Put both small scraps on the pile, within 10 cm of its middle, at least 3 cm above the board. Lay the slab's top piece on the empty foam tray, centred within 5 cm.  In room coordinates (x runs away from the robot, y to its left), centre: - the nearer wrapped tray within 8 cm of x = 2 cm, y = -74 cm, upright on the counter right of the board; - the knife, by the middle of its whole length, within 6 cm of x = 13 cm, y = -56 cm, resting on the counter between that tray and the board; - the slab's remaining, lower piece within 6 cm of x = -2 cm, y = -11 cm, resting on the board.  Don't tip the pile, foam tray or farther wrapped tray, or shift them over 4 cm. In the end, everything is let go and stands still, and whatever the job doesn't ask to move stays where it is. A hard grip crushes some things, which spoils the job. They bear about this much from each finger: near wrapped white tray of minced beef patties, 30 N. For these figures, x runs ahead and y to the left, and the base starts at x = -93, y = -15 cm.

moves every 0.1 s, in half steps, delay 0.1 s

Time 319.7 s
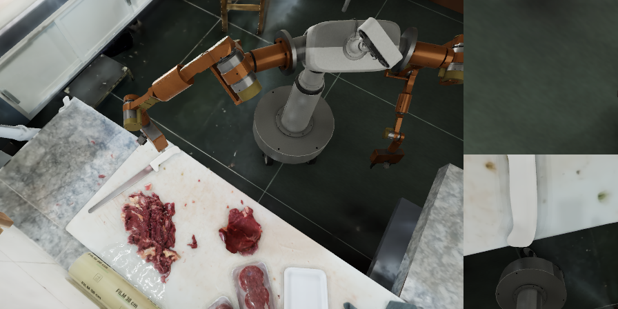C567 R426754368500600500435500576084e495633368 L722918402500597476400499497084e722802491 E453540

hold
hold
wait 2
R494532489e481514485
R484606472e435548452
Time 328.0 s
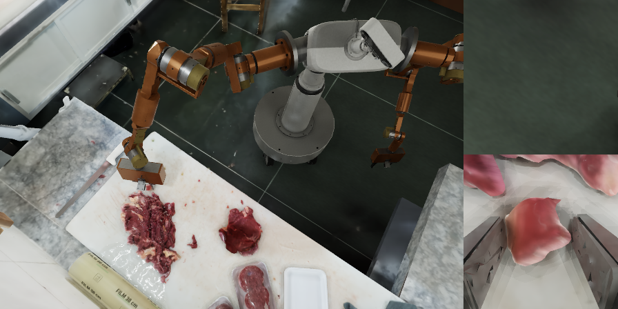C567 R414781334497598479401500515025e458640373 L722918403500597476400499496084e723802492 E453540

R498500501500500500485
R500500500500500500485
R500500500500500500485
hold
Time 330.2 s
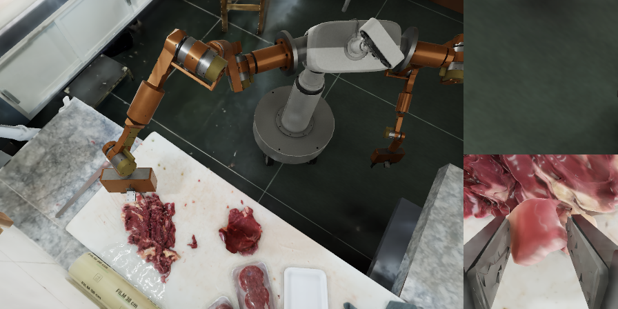C567 R416755309501598479400499490025e468637372 L722918403500597476400499497084e723802492 E453540

R515530392500468500490e478562436
R512524417500476500490e483552452
R505512451500486500490e489532473
R502508483500494500490e496514488
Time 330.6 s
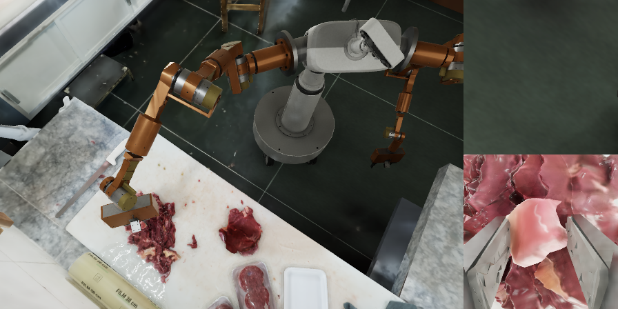C567 R419760291506598480404500472025e465646362 L722918403500597476400499497084e723802492 E453540

hold
hold
hold
hold
R500498500500500500535
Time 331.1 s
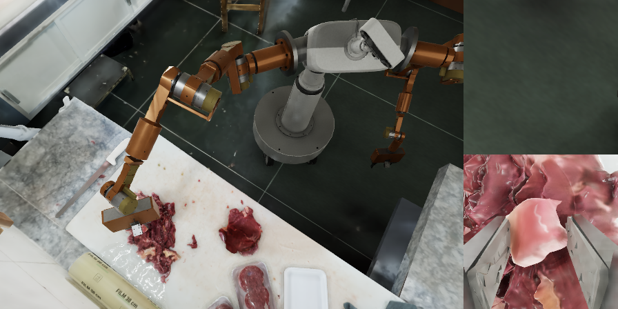C567 R420760291506598480404500471025e465648361 L722918403500597476400499497084e723802492 E453540

R500496500500500500535
R500486500500500500519
R500476500
R500472500
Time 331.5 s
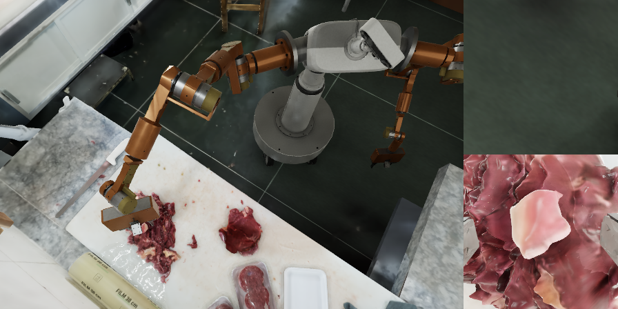C567 R420758291506598480404500471059e465647361 L722918403500597476400499497084e723802492 E453540

R499470498
R499470498
R500474500
R500486500
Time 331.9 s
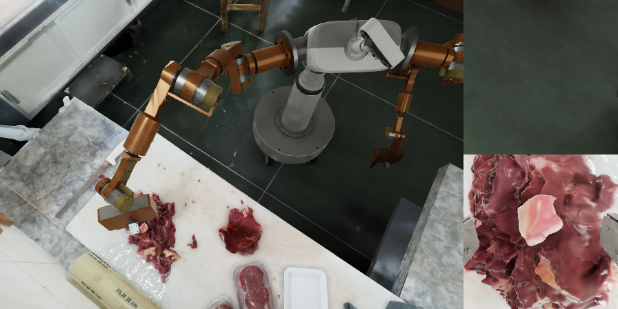C567 R420752291506598480404500471059e466645363 L722918403500597476400499497084e723802492 E453540

R500496500
hold
hold
R503498498496498498500e493496508
R507496490482496493500e479486529
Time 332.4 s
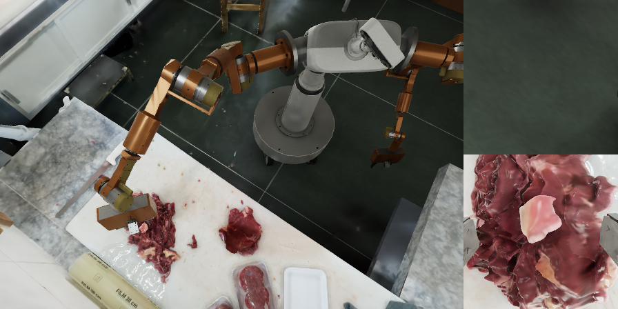C567 R420751291506598479405500470059e464644365 L722918403500597476400499497084e723802492 E453540

R511492484466494488500e463476554
R512486483453496488500e449470575
R510480487450502491500e441470591
R508478494452506494500e436478597
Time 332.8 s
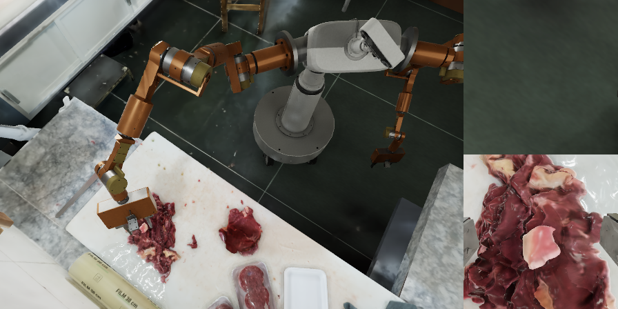C567 R421749288513586451405496468059e456639378 L722918403500597476400499496084e723802492 E453540

R505482506458508497500e436486594
R504490515466510498500e445494585
R503496518477510500500e456500567
R501500514488506501500e473502541
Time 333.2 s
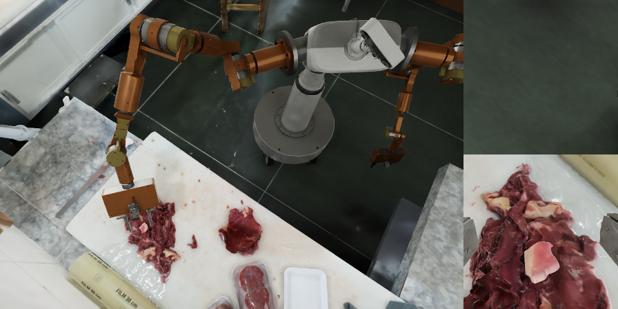C567 R422747290510571430404489475059e446637393 L722918403500597476400499497084e723802492 E453540

R501498504e489502516
hold
hold
hold
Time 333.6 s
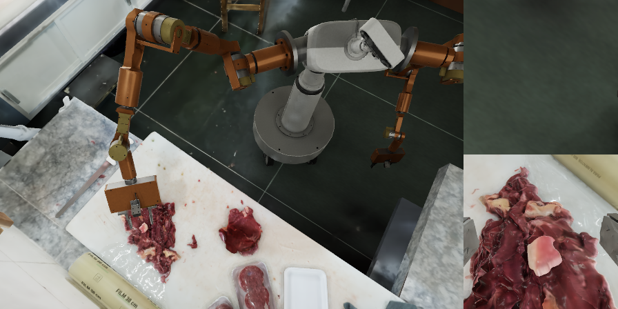C567 R422747291509570429403488476059e443638397 L722918403500597476400499497084e723802492 E453540

hold
R504502492497502500500e493504500
R518506471493502498500e484514495
R536510445486504495500e475528484
R548514428482508493500e466540478
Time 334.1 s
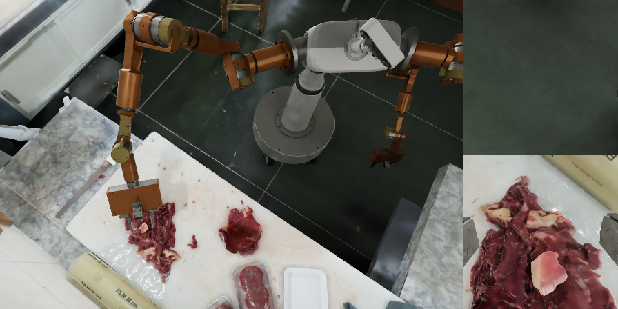C567 R426747284509565425403488479059e439641396 L722918403500597476400499497084e723802492 E453540

R555520424485512491500e458552475
R558524428489516489500e454560473
R561530438496520488500e452568474
R560534456505520486500e456568476
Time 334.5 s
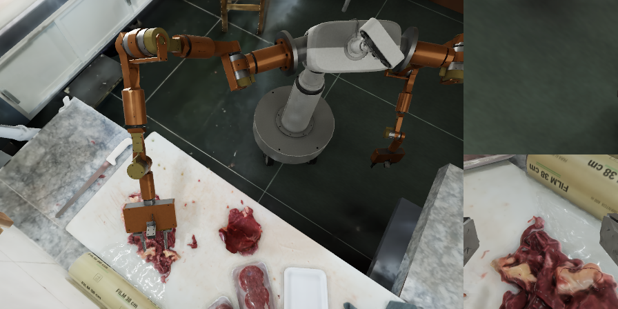C567 R438751269505558418401492489059e430653391 L722918403500597476400499497084e723802492 E453540

R572540472514520479500e453576478
R574542494520516477500e456576486
R571536511524508479500e463568491
R570524519525502480500e468560494
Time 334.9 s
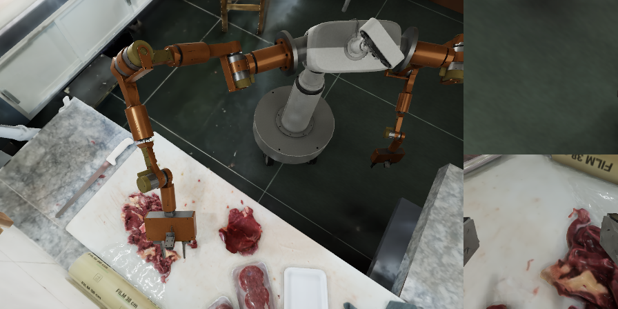C567 R453759267505568427400507500059e422666388 L722918403500597476400499497084e723802492 E453540

R564514524521498481500e476550498
R550508522516496485500e483536501
R531504514510498490500e490522500
R511502504e497508500
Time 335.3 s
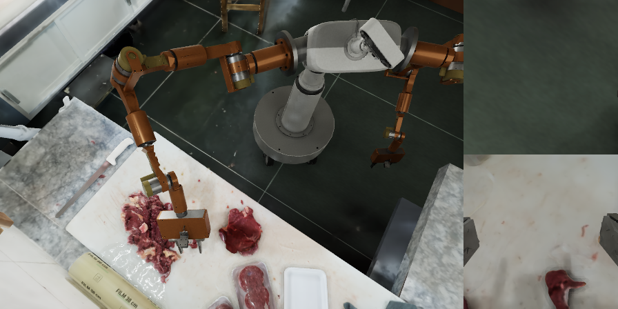C567 R464761271513575436402518500059e418674387 L722918403500597476400499497084e723802492 E453540

hold
hold
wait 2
R499500498501498502500e502500496
R501502494505496506500e504502489
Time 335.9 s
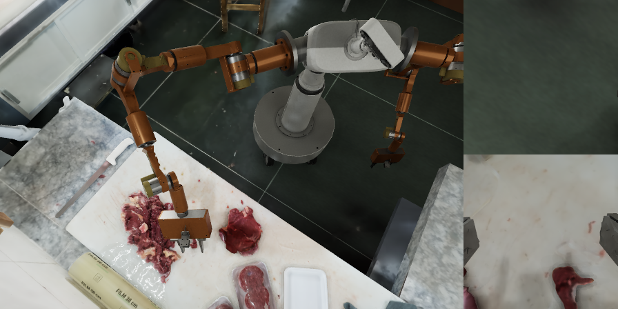C567 R464762271514576436402518500059e418676386 L722918403500597476400499497084e723802492 E453540

R501504492507496510500e507508480
R503508490511494514500e511512471
R501512489515490519500e515518463
R500514490519488518500e515522458
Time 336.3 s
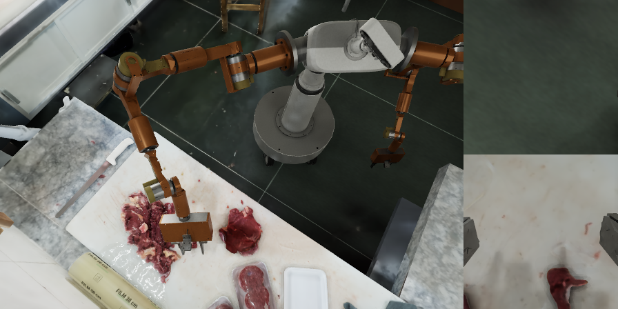C567 R464762269509582443400508496059e420678381 L722918403500597476400499497084e723802492 E453540

R499516496522488518500e519528455
R497518500525488519500e519532453
R492522506529488518500e521536451
R491524515531488514500e520540454
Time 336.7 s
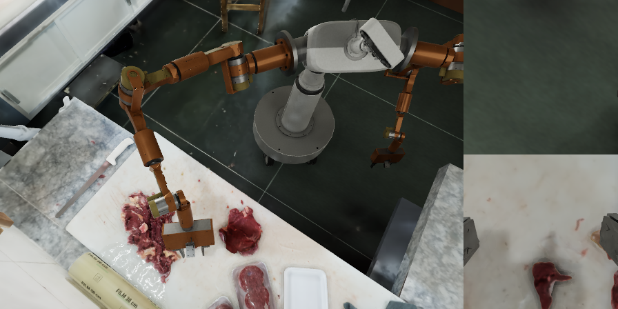C567 R464765269501591459401495487059e424684372 L722918403500597476400499497084e723802492 E453540

R490522523533486510500e518542458
R486522528533488507500e516542462
R487522533532490503500e517540467
R488520534531490501500e514538472
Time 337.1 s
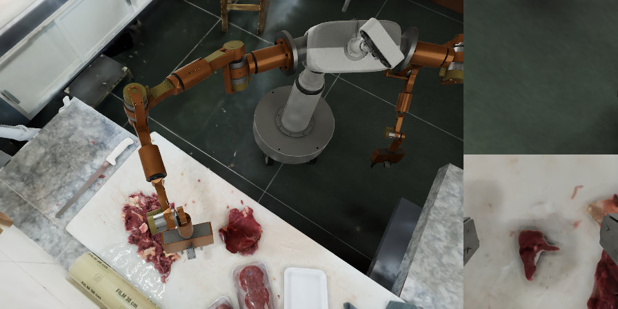C567 R461769274498598481403494477059e427693364 L722918403500597476400499497084e723802492 E453540

R490514533527490499500e512534476
R492512532523492497500e509528483
R494510525516496498500e506522488
R498506514510498500500e504514492
